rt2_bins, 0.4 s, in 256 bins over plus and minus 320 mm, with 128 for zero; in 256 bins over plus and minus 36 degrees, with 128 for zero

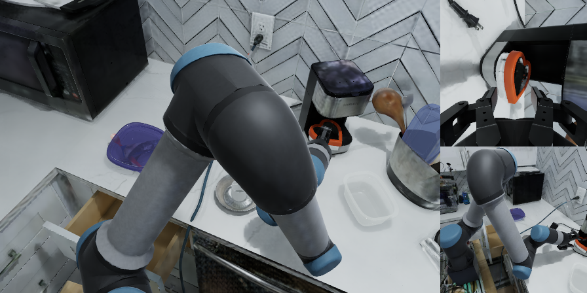R 649 -191 120, 87 -3 -49, 49 -1 87, 46. Camera -82 -212 838, 61 29 -74, 42 -91 0

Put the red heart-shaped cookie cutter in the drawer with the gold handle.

0 144 131 118 129 136 123 116
